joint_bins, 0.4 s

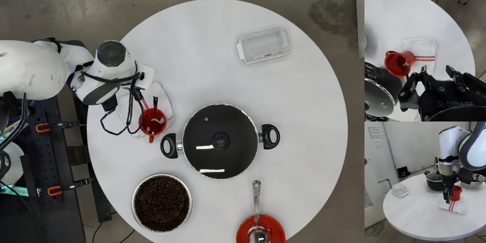R joints 33 27 -12 -140 -4 166 12, 448 156 97, 3 -9 -100, -25 96 -10, 61. Camera 547 -76 1386, 2 7 -100, 98 -22 1

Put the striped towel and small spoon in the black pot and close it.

128 130 128 129 129 129 128 183
